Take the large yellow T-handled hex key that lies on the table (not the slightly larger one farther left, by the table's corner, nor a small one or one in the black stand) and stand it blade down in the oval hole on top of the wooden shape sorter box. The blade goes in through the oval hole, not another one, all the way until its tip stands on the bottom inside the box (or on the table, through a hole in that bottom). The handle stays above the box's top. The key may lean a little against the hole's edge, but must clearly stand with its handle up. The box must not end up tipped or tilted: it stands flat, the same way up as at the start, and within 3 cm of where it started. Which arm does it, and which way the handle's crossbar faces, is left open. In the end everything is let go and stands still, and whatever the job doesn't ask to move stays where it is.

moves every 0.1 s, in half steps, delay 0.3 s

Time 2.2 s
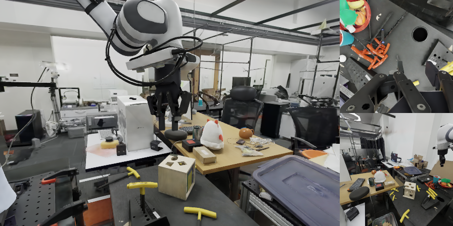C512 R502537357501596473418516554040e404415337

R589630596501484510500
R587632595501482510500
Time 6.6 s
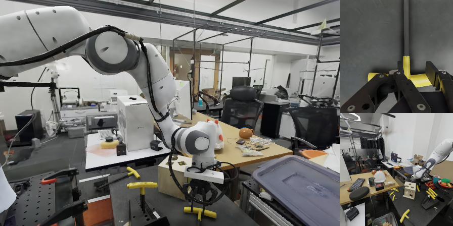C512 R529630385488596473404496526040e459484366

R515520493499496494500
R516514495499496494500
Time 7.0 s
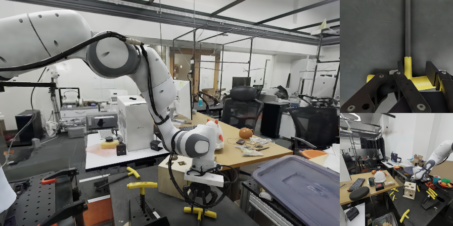C512 R529633385488596473404496526040e459486366

R514504495499496494500
R512504495499496494500
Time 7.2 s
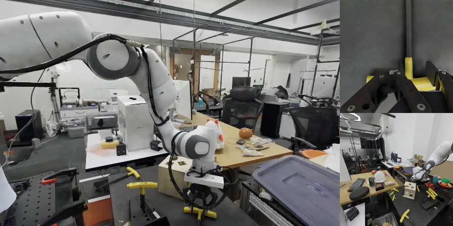C512 R529634385488596473404496526040e460487366

R512502495499496494500
R508502495
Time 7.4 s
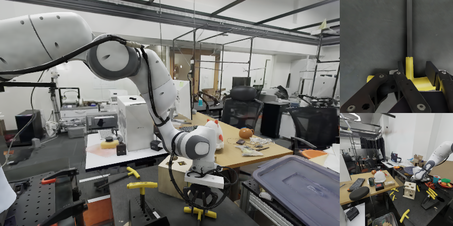C512 R530634385489596473404496526040e460488366

R502502496
hold
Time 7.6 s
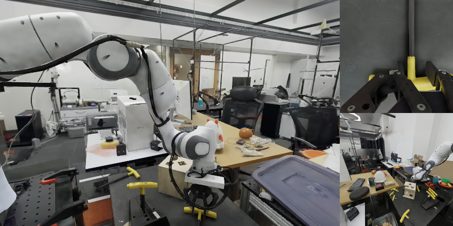C512 R530634385490596473403497525040e460488366

hold
R496498500
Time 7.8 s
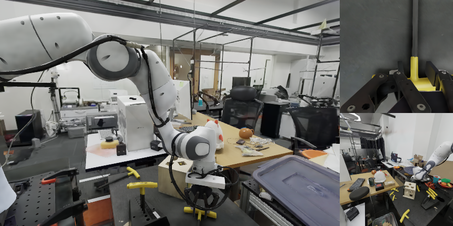C512 R531634384491596473403498524040e460488366

R496496500
R496496500
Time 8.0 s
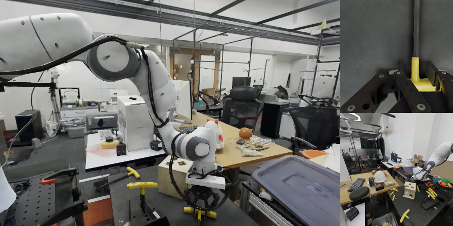C512 R531635384492596473403498524040e460488366

R496496500
R496496500
R496496500
R498496500
R498496500
R498496500
R498496500
R498496500
R500496500
R500496498
hold
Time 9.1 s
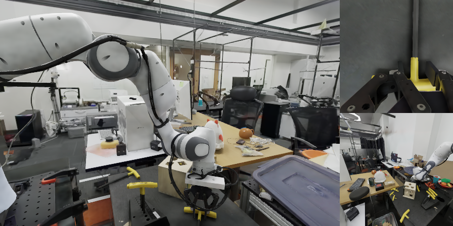C512 R531635384492596473403498524040e460488366

hold
hold
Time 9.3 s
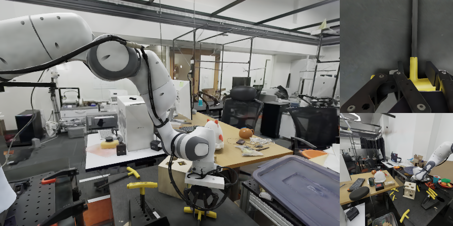C512 R531635384492596473403498524040e460488366

hold
hold
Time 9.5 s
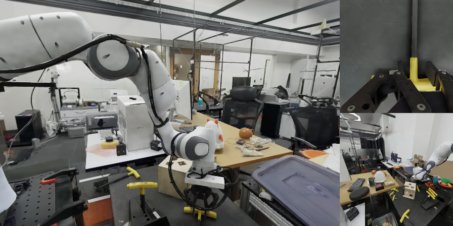C512 R531634384492596473403499524040e460488366

R502500500500500500460
R504498500498500498460
R504498500498500498463
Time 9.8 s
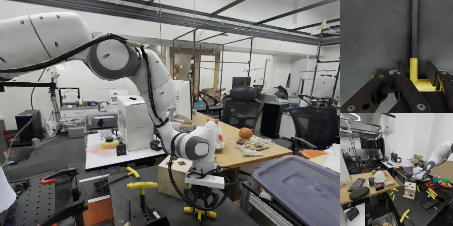C512 R531634384492596473403499524040e460487366

R502498502500500498473
R502500502500500500482
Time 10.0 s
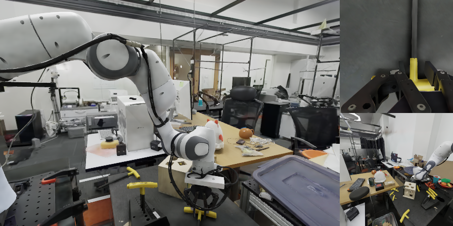C512 R531634384492596473403499524032e460487366

R502500500500500500489
R502500500500500500489
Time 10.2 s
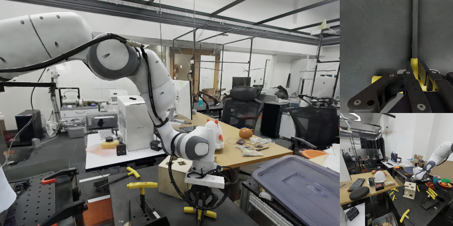C512 R531634384492596472403499524015e459487367

R502500500500500500489
R502490500
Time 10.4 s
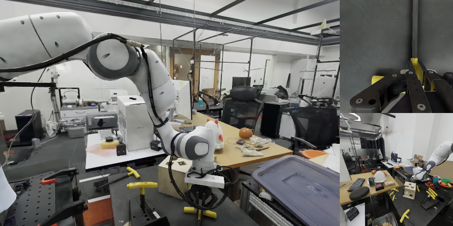C512 R531634384492596472403499524011e459487367

R502478500
R500452500
R498430500
R496396502
R492370503
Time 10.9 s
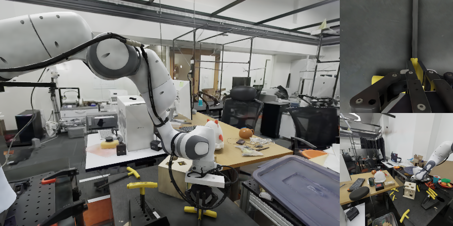C512 R532633384493596472403500524011e459487367

R484340503
R476322506499500506490
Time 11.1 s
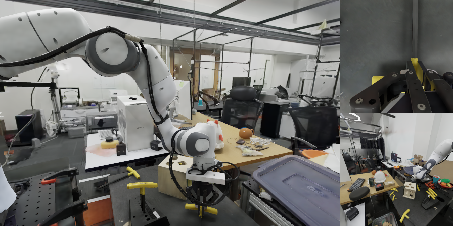C512 R533629384494596473403500524011e459483366

R469312513499500506490
R463310517499498506490
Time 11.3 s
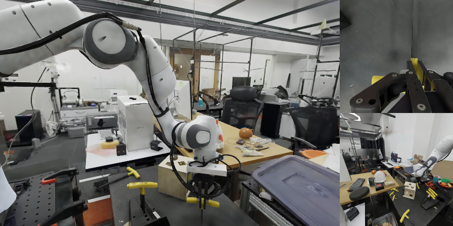C512 R534621385495596473403502525011e458477366

R458316528507496507490
R455320536515492509490
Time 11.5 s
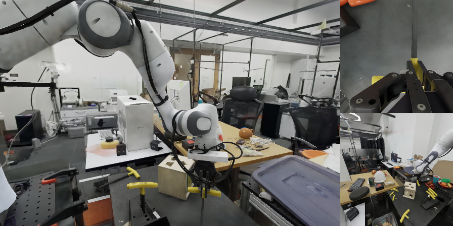C512 R534608386495596473403502525011e455468365

R450328547531486511490
R449332557547480514490
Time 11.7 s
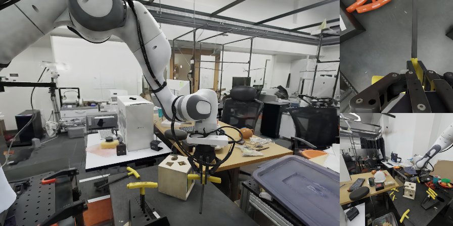C512 R534594388495596473403502525011e452458364

R446346565560476515490
R446356571566472514490
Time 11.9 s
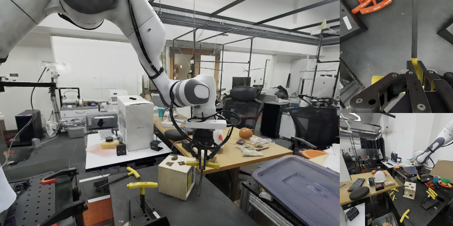C512 R532581391496597476403502524011e447450362

R447380579569470510490
R450402589573470507490
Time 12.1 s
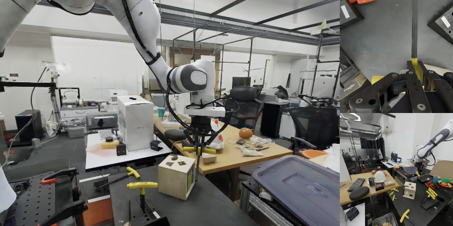C512 R529569397494599486402497521011e443442358

R452428595573470505490
R457446598573470503490
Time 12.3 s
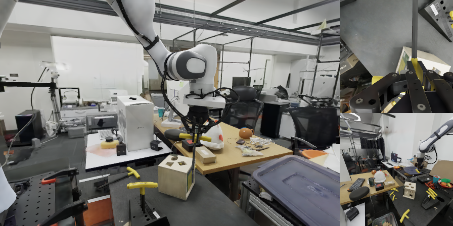C512 R526559402491600502401491514011e439435352

R463466600573470503490
R467476599574472501490
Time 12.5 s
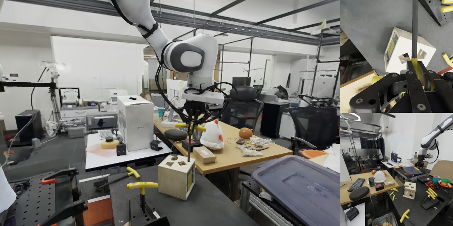C512 R521552409487597519401486506011e436432348

R473490599576472501490
R481500598576474501490
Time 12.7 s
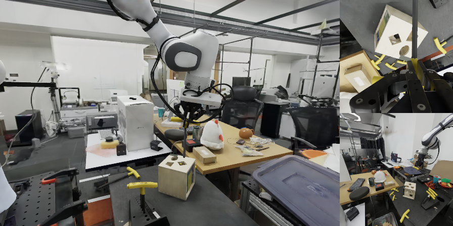C512 R517548416483592534401483497011e435430345

R488512593578474501490
R492518591581474503490
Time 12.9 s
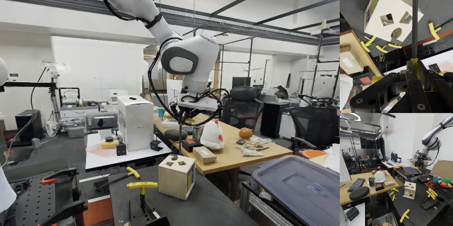C512 R512547422479585548402483488011e435430343

R501516582579476503490
R513508575577480503490
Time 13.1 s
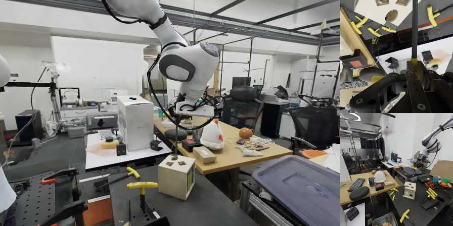C512 R509548428474576560404484479011e438433341

R526500564568484502490
R533492555562488500490
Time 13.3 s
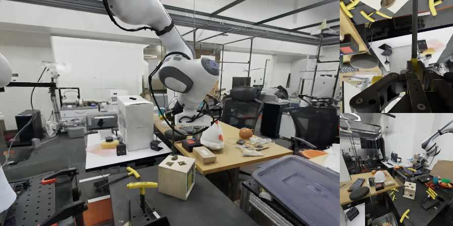C512 R505552433469566569406486470011e444437338

R538488545550492499490
R540486539542496498490
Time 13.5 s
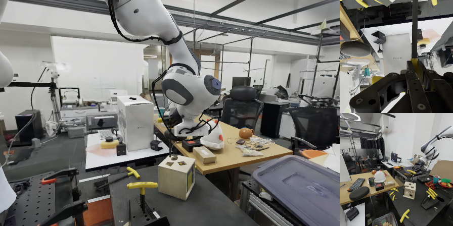C512 R502556436463555575408489463011e449443336

R541480532534500497490
R539474527528500495490
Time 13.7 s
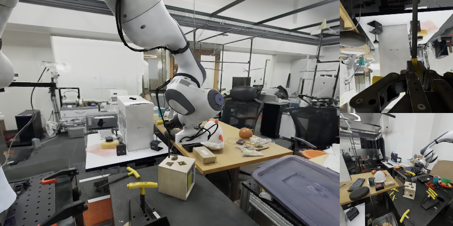C512 R501559439460547579409491459011e454450334

R538466521524502496490
R538462517522502496490
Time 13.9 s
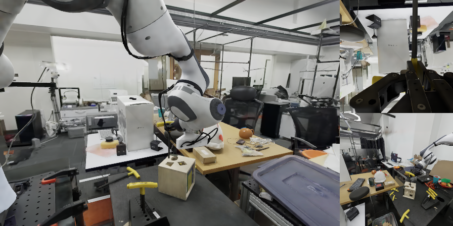C512 R501561440458542580410492457011e457454333

R537460515520502496490
R535462513520502496490
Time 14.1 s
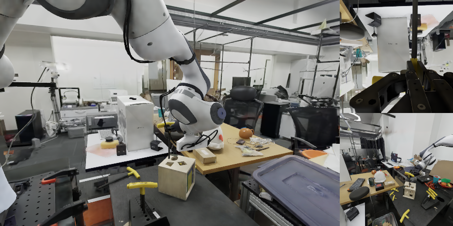C512 R501562441458541581410493457011e458456333

R535462513520502496490
R531470511518502496490
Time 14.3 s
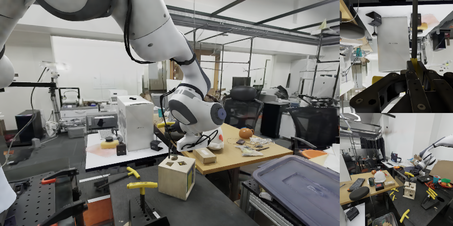C512 R502562442458540581410494457011e458456333

R521482506512502497490
R510494503506502499490
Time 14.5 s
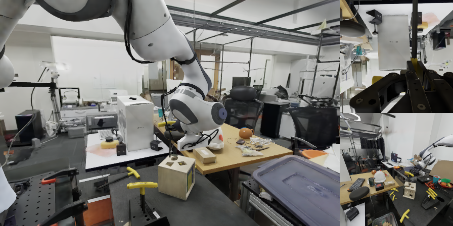C512 R503560442458539582410495456011e458456333

hold
R496502502
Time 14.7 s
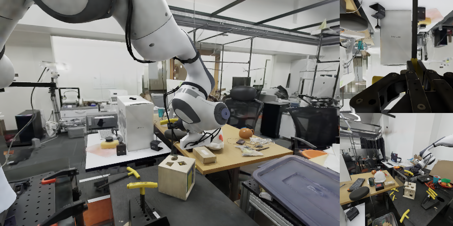C512 R505558443459536584410498457011e459457332

R496500502
hold
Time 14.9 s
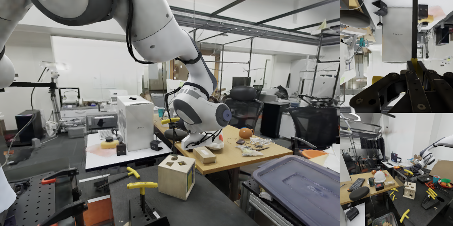C512 R507557443460534585410499457011e459458332

hold
hold
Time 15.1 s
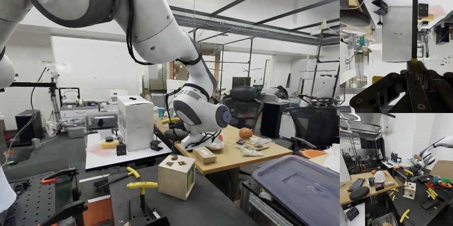C512 R506557443460533585410499457011e459459332

hold
R500512498
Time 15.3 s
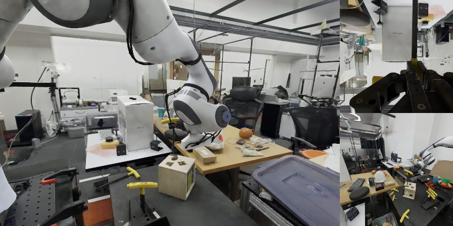C512 R506557443459533585410499457011e459459332

R500522496
R500540496
R502556496
R502582496
R504602500
R506600501
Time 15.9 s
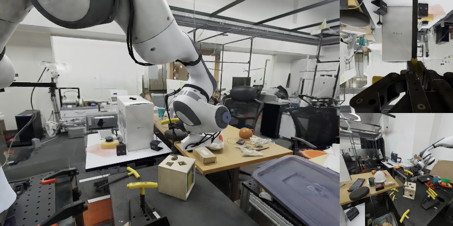C512 R506558443459533585410499457011e460459331

R506608503498498496490
R506610503495498494490
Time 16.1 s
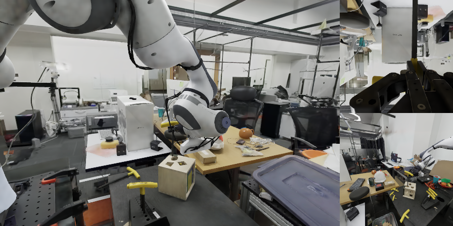C512 R506562442460532586409498458011e461462331

R506612503495498494490
R506590503495496494490
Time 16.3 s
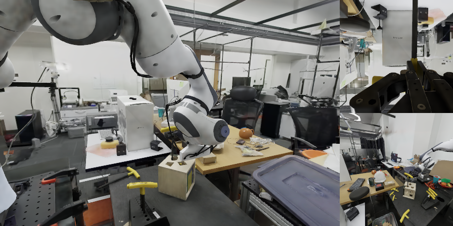C512 R506569442460532586409498458011e462466332

R506582503495496494490
R506574503495496494490
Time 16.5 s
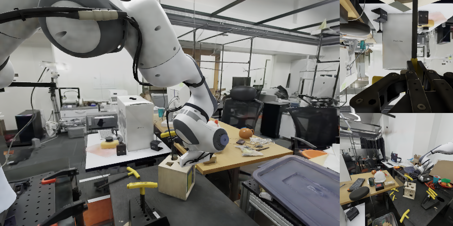C512 R506575442460532586409498458011e464471332

R506568501495496494490
R504564502494496497490
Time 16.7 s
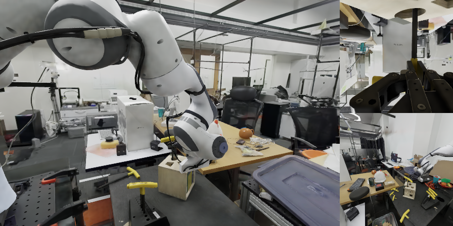C512 R506581442460532586409498458011e465475333

R502558500494496497490
R500552500494496497490
